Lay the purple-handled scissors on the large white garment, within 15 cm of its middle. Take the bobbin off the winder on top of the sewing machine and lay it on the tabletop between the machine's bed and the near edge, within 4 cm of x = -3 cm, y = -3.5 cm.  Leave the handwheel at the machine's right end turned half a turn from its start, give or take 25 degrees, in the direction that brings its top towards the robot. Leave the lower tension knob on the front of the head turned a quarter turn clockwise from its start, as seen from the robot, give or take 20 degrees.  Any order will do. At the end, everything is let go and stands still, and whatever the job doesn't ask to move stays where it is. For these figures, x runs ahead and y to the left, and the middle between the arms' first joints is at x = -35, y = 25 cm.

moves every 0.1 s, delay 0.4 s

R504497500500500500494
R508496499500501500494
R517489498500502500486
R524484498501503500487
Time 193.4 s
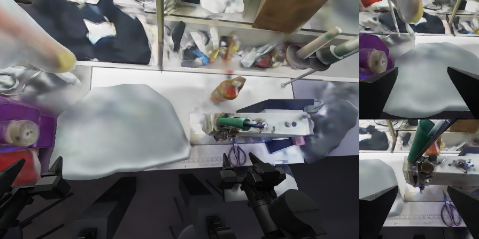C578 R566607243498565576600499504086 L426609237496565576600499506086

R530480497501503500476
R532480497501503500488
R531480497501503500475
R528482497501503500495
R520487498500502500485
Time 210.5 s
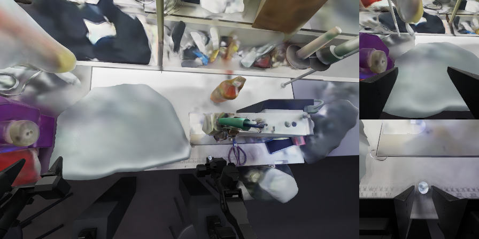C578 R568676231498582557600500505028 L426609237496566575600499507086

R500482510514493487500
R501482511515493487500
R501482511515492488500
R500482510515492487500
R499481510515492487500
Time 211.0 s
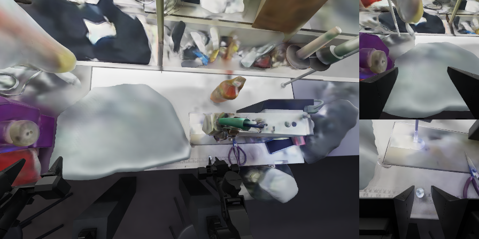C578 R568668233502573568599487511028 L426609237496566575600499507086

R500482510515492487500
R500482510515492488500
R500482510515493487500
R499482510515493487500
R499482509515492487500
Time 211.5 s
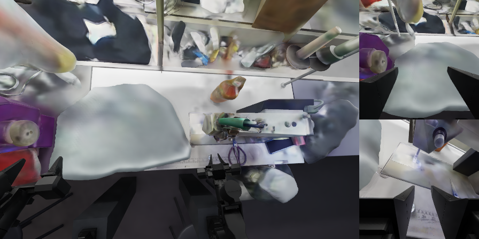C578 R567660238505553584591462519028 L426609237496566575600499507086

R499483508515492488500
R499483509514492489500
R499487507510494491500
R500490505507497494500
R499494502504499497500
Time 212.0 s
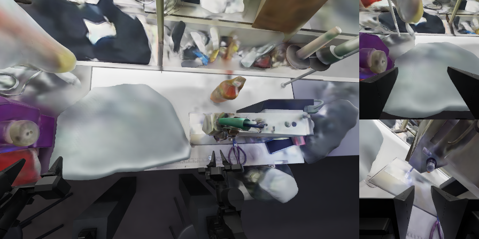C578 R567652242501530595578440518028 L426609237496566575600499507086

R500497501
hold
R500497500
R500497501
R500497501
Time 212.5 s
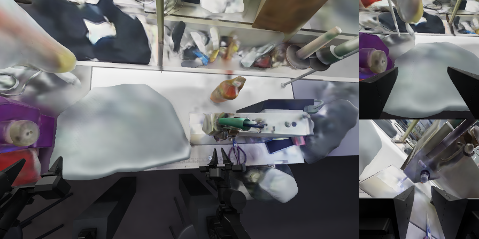C578 R566648245496517598570430515028 L426609237496566575600499507086

hold
hold
hold
hold
hold
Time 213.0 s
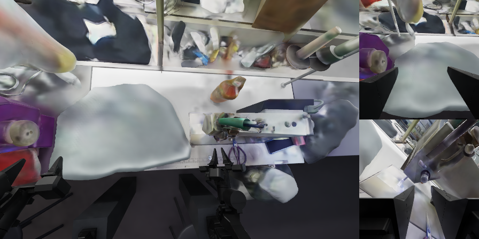C578 R566648245496517598570430515028 L426609237496566575600499507086

R500500503501500500500
R499498506502499500500
R499499504
R500499504501500500500
R499501504501500500500
R499499505
R499499505501500500500
R500499505502500500500
R500500504
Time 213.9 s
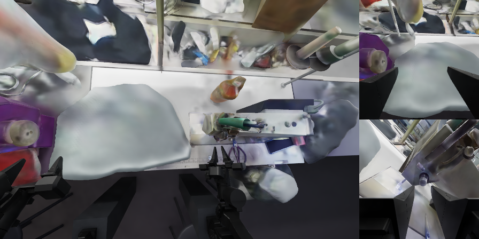C578 R566647247495514599570429514028 L426609237496566575600499507086

R500500503
R499499504
R499500504
R500500504
R500501504501500501500
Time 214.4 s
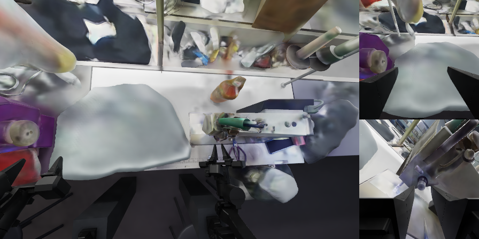C578 R566646249495512599570429511028 L426609237496566575600499507086

R500501503
R500500503
R500501504
R500501503499500500494
R500500501500500500494
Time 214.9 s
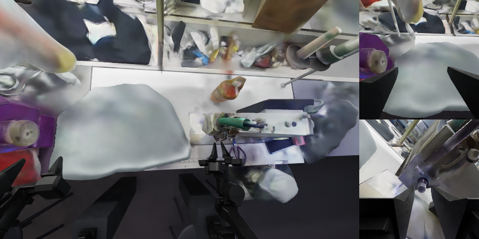C578 R566646251495511599570429511028 L426609237496566575600499507086

hold
hold
hold
hold
hold
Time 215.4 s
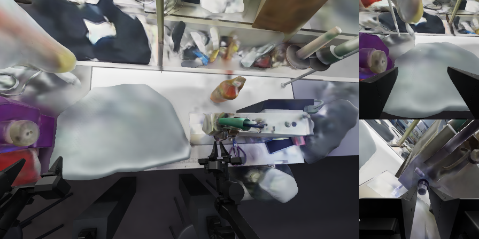C578 R565646252495511599570429511021 L426609237496566575600499507086

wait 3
R500501500500500500492
R499501500500499500492
R499500500500499500494
hold
R500499500500500500494
R500500500500500500495
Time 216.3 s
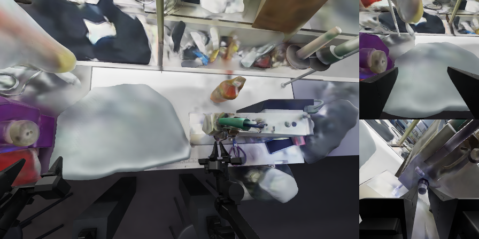C578 R565647252495511599570429512016 L426609237496566575600499507086

R500498501500500500504
R501498500
hold
hold
hold
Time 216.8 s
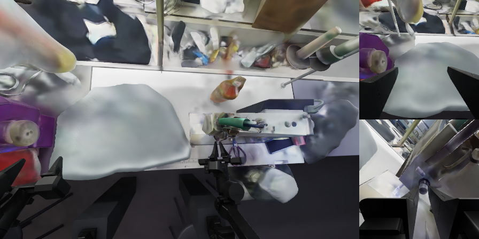C578 R565647252494512599570429512013 L426609237496566575600499507086

hold
R500500500500502513500
R500500500499503527500
R500500500499504544500
R501500500499504553500
R500500500499505557500
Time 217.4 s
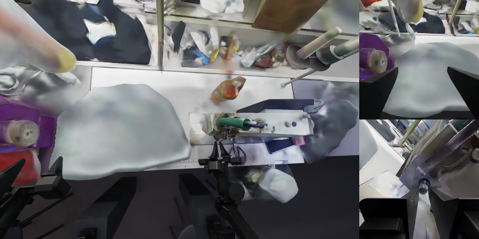C578 R565647252494512599571431513013 L426609237496566575600499507086

R500500500498505557500
R500500501498504554500
R500500501499504551500
R499501500499503541500
R498501501499502533500
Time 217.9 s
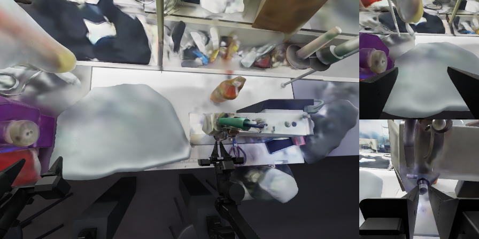C578 R567646252496512599600504504013 L426609237496566575600499507086

R499501500499501518500
R498501500500500506500
hold
hold
hold
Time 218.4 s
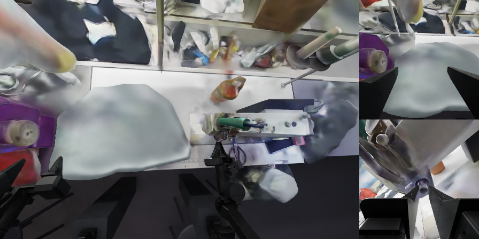C578 R568646252496512599572569494012 L426609237496566575600499507086

hold
R499500500499499500514
R499500500499499500506
hold
R499501500500500500494
hold
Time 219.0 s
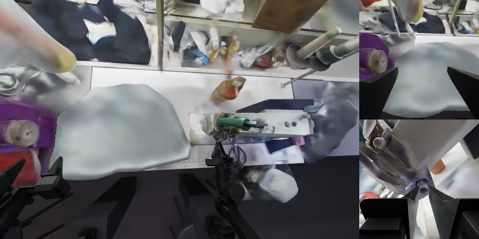C578 R568646252497512599570571494014 L426609237496566575600499507086

hold
hold
hold
R500500500500500500512
R500500500500500500512
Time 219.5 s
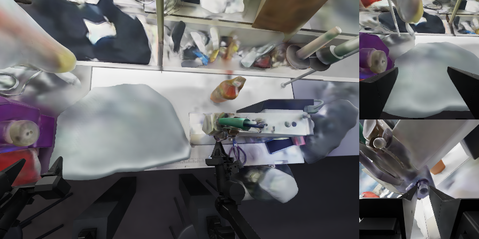C578 R568646252497512599570571494018 L426609237496566575600499507086

R501498496500500500506
R500495492
R506489485498501501505
R511484480497503502505
R523480479493506505514
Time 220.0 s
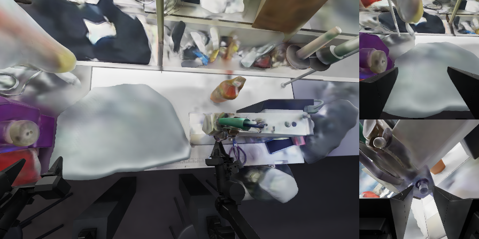C578 R568646252496512599570571494031 L426609237496566575600499507086

R533476480490509507511
R541473482488511509517
R543472482487512510510
R545470483487512510519
R545471482487512509510
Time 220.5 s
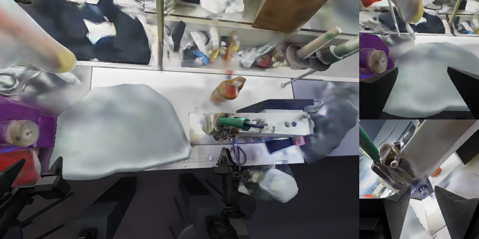C578 R575638244501518598567573486044 L426609237496566575600499507086

R542472483488511509517
R540474484488511509509
R530481489491508507510
R520487492494505504500
R509495497497502502500
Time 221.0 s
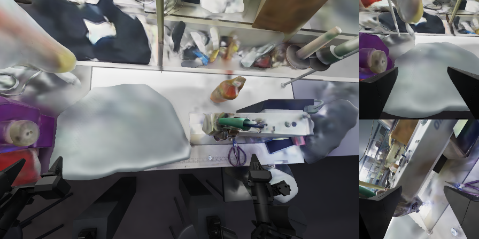C578 R597624236516541590548576456074 L426609237496566575600499507086

R503498499
hold
hold
hold
hold
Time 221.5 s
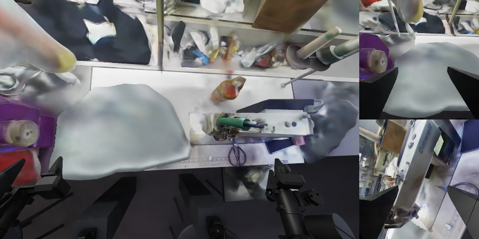C578 R608617232521553582536574443085 L426609237496566575600499507086

R502498502
R509496506500501500500
R520493512499502501500
R530490517499503501500
R540490521499504501500
R549492524498505501500
R557495525498506502500
R564501523498506502500
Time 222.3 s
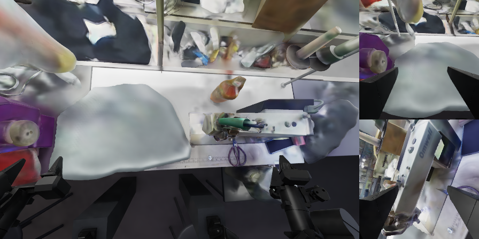C578 R614616235522554581534574442085 L426609237496566575600499507086

R568508521499505502500
R569512517499505502500
R567516513499505503500
R563519508499505502500
R557522504499505502500
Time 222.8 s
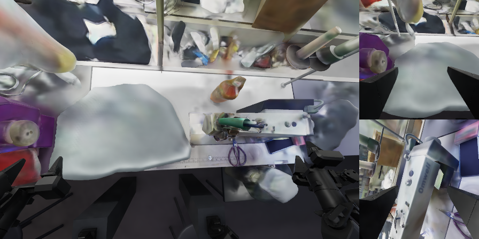C578 R641614247528557577526573437085 L426609237496566575600499507086

R547521501499504502500
R535515500
R521511499500501501500
R508504500
hold
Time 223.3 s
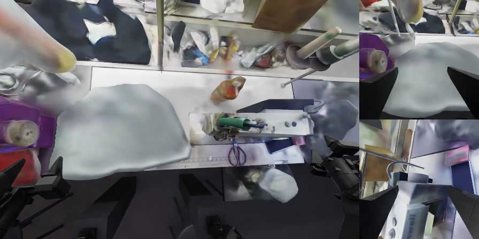C578 R672625252532560574517573433085 L426609237496566575600499507086

hold
hold
hold
hold
hold
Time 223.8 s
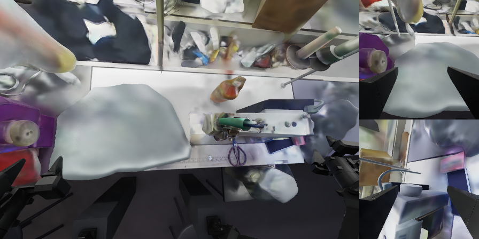C578 R679629252532560573516573433085 L426609237496566575600499507086

R500501503
R500503506500500501500
R499504511500500502500
R500506513500500503500
R500505511500499503500
R499506512500499503500
R499506513500499503500
R499506513
R499506512500499502500
R499505513
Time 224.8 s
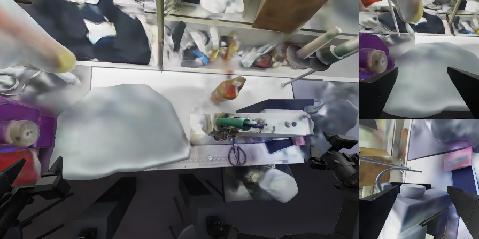C578 R679631258529562573514573433085 L426609237496566575600499507086

R500504511500499501500
R501503512501498499500
R501504514501497498500
R500504511500497498500
R501502508500497498500
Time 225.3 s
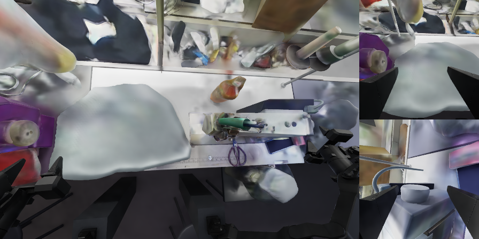C578 R678634264526563574512573433085 L426609237496566575600499507086

R501502507501498497500
R501508505
R501514503500499498500
R501511501
R500511499
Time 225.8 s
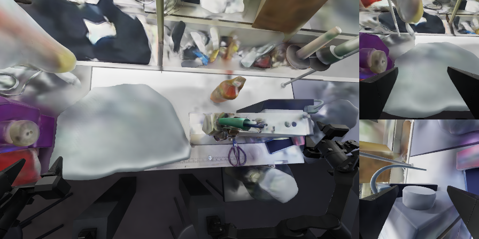C578 R679635269525561575517574435085 L426609237496566575600499507086

R499512497
R499510493499502502500
R498507490498503505500
R498505489498503507500
R497506489497503507500
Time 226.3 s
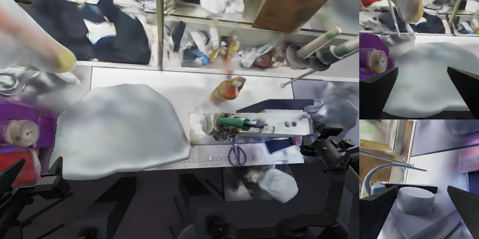C578 R679638270526558577521575437086 L426609237496566575600499507086

R497507489497504507500
R496509489497504507500
R496510489499505508500
R496511490500506509500
R495512490501507510500
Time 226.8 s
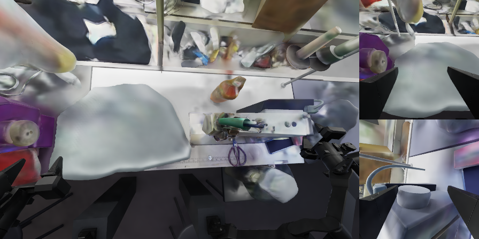C578 R678638266525560576513575436086 L426609237496566575600499507086

R495513491501508510500
R495514492501506507500
R496515493501505506500
R498509492500503503500
R498503491
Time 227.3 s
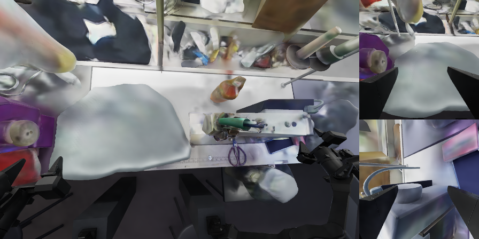C578 R677640261524563573496576435086 L426609237496566575600499507086

R499497492
R500490494
R503483501498496495500
R505480509496492490500
R505484513497491490500
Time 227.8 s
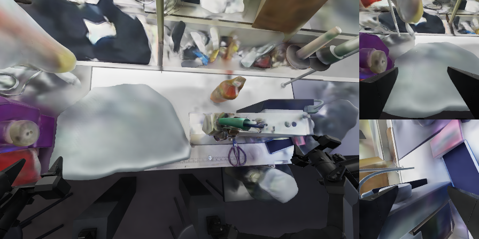C578 R675644257525565572487575436086 L426609237496566575600499507086

R504491513499493492500
R503496514499494494500
R503495514499494493500
R502495509500497495500
R501500509500498497500
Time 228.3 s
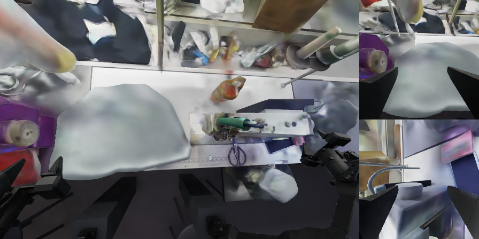C578 R677636260525564572502574433086 L426609237496566575600499507086

R501503511500497497500
R502504514501496496500
R502502513501497496500
R502507507501498497500
R501512503500499497500
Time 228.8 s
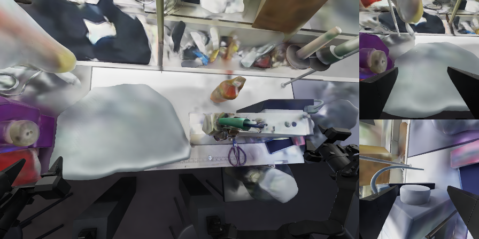C578 R678635265525562574512574434086 L426609237496566575600499507086

R501512501
R500510499
R500512497
R499509494499501503500
R497506491498502505500
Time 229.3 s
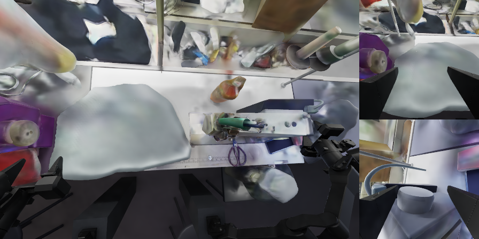C578 R679638270525560576519574436086 L426609237496566575600499507086

R497506489498503506500
R497507489498503507500
R498507493498502505500
R498508493498503505500
R497507493498503505500
